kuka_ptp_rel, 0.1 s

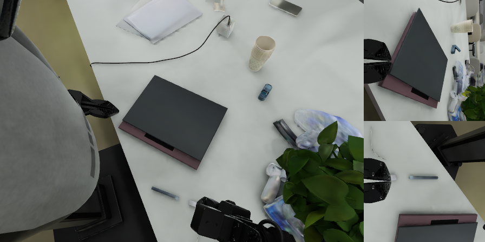R joints -91 -64 129 -106 -5 -22 47, 258 -192 78, -29 43 -86, 67 73 14, 0. L joints 69 22 -4 -103 4 -37 -1, 108 208 42, 85 -32 -42, -35 -94 -1, 0. Camera 205 -188 706, 15 37 -92, 93 -37 0

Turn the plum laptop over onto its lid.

L: PTP_REL {A1 -0.25, A2 -0.02, A3 -0.08, A4 0.40, A5 0.02, A6 -0.13, A7 -0.04}
